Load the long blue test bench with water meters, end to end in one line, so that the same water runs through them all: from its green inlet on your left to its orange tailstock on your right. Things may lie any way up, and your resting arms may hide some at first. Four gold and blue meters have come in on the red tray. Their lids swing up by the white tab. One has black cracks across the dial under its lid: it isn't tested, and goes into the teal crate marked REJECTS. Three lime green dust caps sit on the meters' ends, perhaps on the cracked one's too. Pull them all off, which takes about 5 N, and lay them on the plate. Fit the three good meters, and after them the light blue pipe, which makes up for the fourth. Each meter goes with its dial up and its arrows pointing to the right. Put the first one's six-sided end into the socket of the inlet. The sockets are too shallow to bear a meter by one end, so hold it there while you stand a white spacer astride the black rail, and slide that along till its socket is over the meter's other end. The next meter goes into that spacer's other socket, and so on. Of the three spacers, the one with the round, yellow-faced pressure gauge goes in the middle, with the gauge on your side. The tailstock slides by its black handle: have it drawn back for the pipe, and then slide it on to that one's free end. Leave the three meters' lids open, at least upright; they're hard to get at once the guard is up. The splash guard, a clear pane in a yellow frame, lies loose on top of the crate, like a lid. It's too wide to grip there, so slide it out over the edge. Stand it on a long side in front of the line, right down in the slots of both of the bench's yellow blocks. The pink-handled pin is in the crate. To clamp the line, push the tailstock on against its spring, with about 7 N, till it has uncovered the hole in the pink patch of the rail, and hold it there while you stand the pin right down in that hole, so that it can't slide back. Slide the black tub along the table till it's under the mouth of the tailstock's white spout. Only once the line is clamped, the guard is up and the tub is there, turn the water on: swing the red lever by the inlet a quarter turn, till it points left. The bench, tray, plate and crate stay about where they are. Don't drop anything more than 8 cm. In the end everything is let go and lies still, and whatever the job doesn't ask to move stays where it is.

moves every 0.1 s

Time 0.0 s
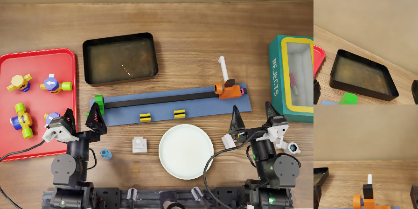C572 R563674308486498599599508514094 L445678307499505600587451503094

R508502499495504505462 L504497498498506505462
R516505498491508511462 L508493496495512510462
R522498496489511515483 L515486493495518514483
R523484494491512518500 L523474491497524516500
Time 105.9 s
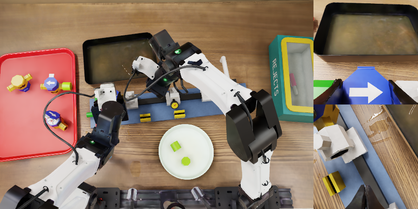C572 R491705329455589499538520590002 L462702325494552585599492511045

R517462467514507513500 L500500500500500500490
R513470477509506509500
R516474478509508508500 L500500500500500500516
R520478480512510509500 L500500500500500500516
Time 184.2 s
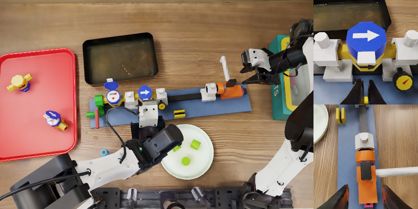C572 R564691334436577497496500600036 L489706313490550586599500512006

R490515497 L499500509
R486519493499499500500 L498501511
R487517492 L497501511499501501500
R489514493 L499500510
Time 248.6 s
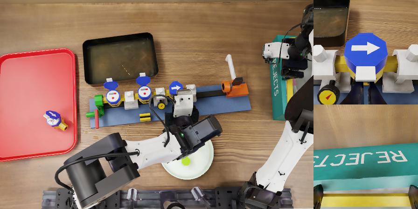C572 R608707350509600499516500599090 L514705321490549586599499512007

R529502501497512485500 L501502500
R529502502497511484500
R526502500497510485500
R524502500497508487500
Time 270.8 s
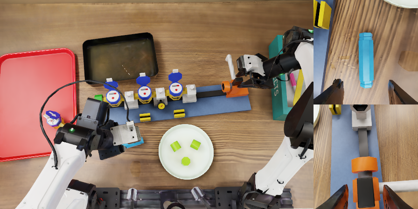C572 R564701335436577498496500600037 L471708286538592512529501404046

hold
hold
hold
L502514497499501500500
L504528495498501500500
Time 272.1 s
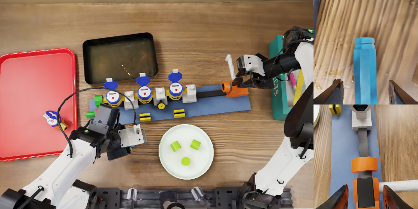C572 R564701335436577498496500600037 L474721287538592512528501404046

L500513494
L501513495498500501500
L501512495
L501512496
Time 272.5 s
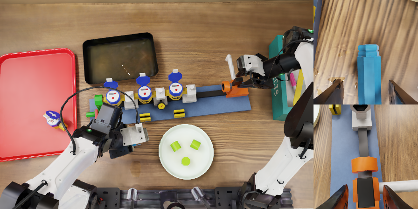C572 R564701335436577498496500600037 L476723289538592513528502404046

L500512496
L499510495
L498508495
L498506495
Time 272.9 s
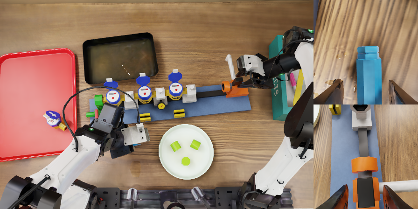C572 R564701335436577498496500600037 L476724289537592512528501404046

L498506495
L498506495
L498506495
L498506495
L498506494
L498505495
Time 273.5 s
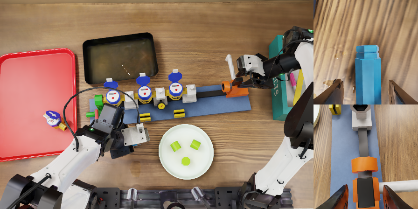C572 R564701335436577498496500600037 L476725288537592511528500404046

L499503496
L499501498
hold
hold
hold
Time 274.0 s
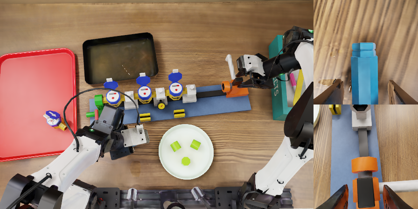C572 R564701335436577498496500600037 L476725287537592510528500404046

L500500500501500499467
L500500500501500499467
L500499501501500499485
L501499500500500499490
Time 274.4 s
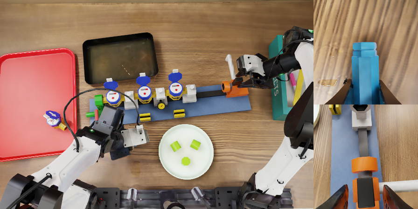C572 R564701335436577498496500600037 L476726287537592511528500404024

L501499500500500499490
L501499500501500499490
L502474504504501499490
L504450509507501498490
L507429523513502498490
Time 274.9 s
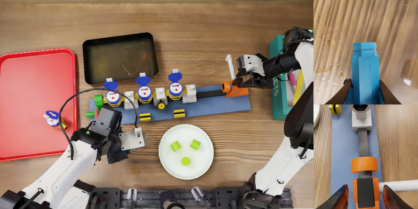C572 R564701335436577498496500600037 L475719285536593509528499404024

L511418538520503498490
L519425545520503500490
L526435549520503502490
L529451546516501503490
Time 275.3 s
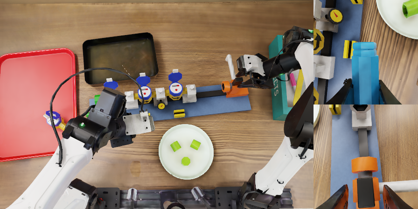C572 R564701335436577498496500600037 L482696297539589526523518404024

L528465539513499504490
L528472536512498503490
L522476530511497502490
L525478530511497502490
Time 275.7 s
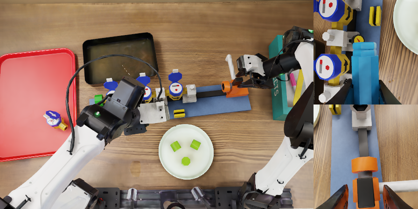C572 R564701335436577498496500600037 L491691305537587533520527406024

L530479531512498502490
L536478534513498501490
L527481529511497501490
L528483528511497501490
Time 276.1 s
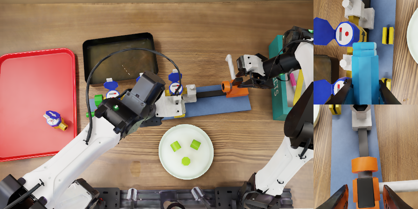C572 R564701335436577498496500600037 L501688312536584540517536408024

L532484530512497501490
L539483532514498501490
L531485527511497501490
L531486526512497502490
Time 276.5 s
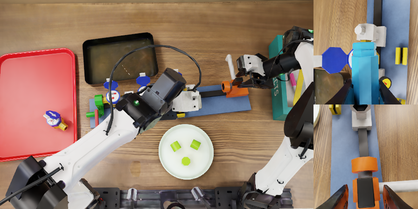C572 R564701335436577498496500600037 L512687318535581547515545412024

L535486527513498502490
L541487529515499502490
L529488524512499501490
L529489523512498502490
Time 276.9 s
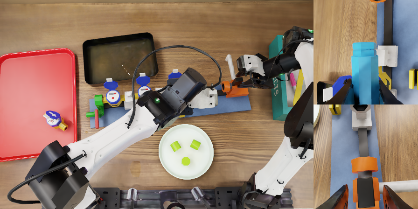C572 R564701335436577498496500600037 L522688323535577554513553416024

L534488525513499502490
L543489527515499501490
L531491521512499501490
L529494520512498502490
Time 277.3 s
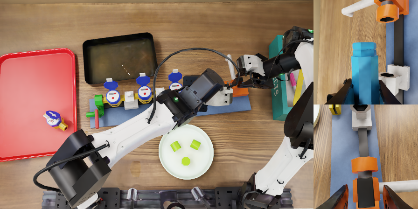C572 R564701335436577498496500600037 L533689327535571561511561422024

L534493522514499502490
L539494522514499501490
L525505515510499503490
L511510511506498504490
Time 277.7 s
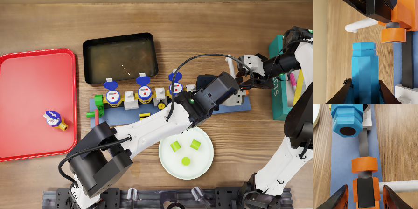C572 R564701335436577498496500600037 L543692331535567566508568427024

L503511509505497503490
L502511507504497503490
L500514504503498503490
L499518502501498504490
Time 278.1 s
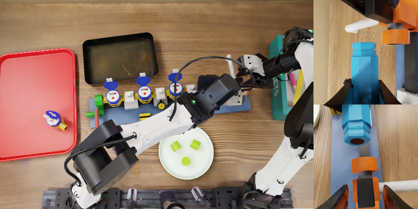C572 R564701335436577498496500600037 L544694332534565568509570429024

L498516502501499504490
L499513502501498503490
L500512503501498502490
L500513503501498502490
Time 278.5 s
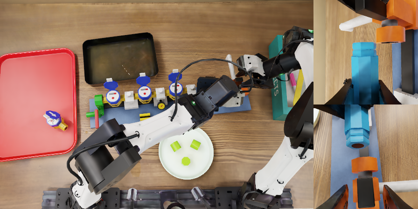C572 R564701335436577498496500600037 L543697332533565568508570429024

L499516502501497502490
L499514502501497502490
L499511502501497502490
L500507503
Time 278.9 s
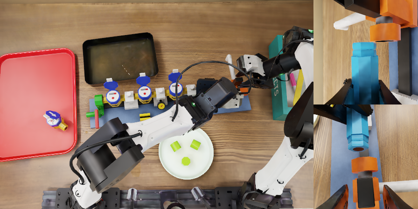C572 R564701335436577498496500600037 L543700332533566568507570429024

L500505503
L500505503
L500505503
L500504503
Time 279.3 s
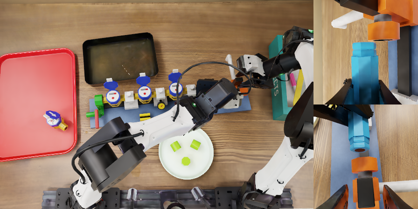C572 R564701335436577498496500600037 L543701332531566568507570429024

L501500502
L501497502
L502496501
L502497501
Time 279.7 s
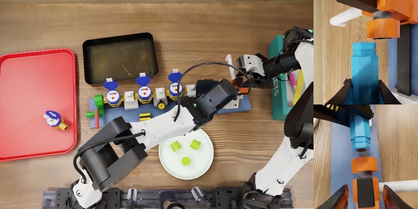C572 R564701335436577498496500600037 L542702332530566569508570429024

L502497501
L502497501
L502497501
L502497501
L502497501
L502497501
L501501501
L501504501499501500490
L500507500
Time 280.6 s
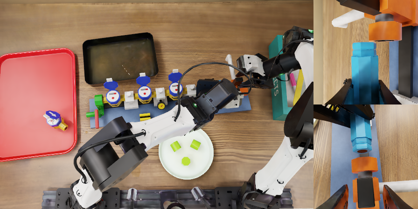C572 R564701335436577498496500600037 L543702332530565569508571430024

L499509499498501502490
L499510499
L499509500
L499507500
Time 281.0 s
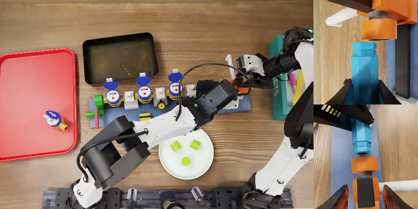C572 R564701335436577498496500600037 L543704332529566569508570429024

L499504500
L499503499
L499503499
L500503499
L500503499
L500503499
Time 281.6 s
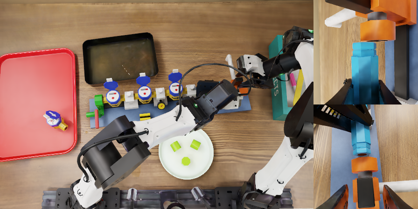C572 R564701335436577498496500600037 L543704332530567568507570429024

L499503499
L499502499
L499502499
L499502499
L499502499
L499502499
L497505501
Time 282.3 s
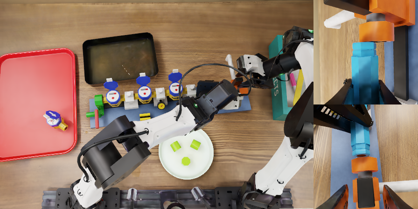C572 R564701335436577498496500600037 L544704332530567568507570429024

L496508502500499500490
L496509501
L496511501
L496512501499499500490
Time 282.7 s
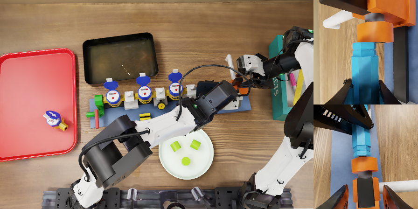C572 R564701335436577498496500600037 L544705332531566569507570429024

L495511501
L495512501
L494512501499499499490
L494510502
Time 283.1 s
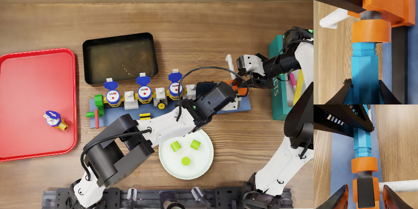C572 R564701335436577498496500600037 L544707333531565569508571430024

L494509501
L494506501
L494505502
L494505502
L494505502
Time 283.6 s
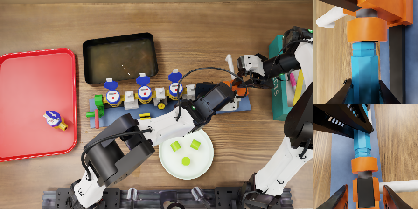C572 R564701335436577498496500600037 L543709333532565569508570429024

L495504501
L497502501
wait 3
L498500500
L496501500
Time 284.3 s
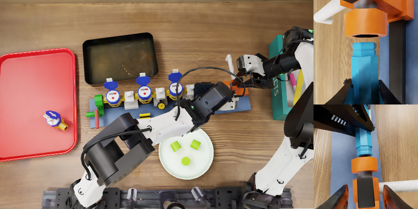C572 R564701335436577498496500600037 L542710333531566568509570429024

L494500500
L494498500
L493498500501502503490
L492496501502503505490
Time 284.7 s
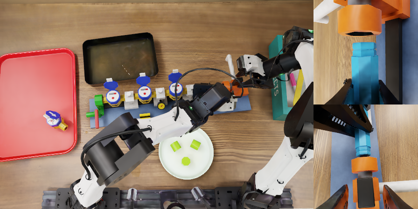C572 R564701335436577498496500600037 L542711332532566568508569428024

L491495502501499501490
L491494502499495497490
L491494502501497500490
L491494501502501504490
